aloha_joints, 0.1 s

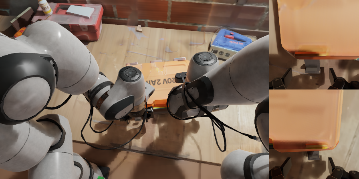R joints -24 -4 53 -162 11 158 6, 326 -113 52, 0 -1 -100, 22 -98 0, 78. L joints -71 -5 41 -170 12 165 -54, 265 106 29, -1 0 -100, 22 -98 0, 78. Camera -107 -6 915, 51 14 -85, 15 -99 -8
[-1.231, -0.092, 0.720, -2.969, 0.202, 2.878, -0.936, 0.87, -0.411, -0.078, 0.926, -2.821, 0.188, 2.752, 0.113, 0.87]

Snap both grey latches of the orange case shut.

[-1.240, -0.073, 0.722, -2.961, 0.194, 2.886, -0.925, 0.87, -0.463, 0.018, 0.919, -2.845, -0.015, 2.845, 0.251, 0.87]
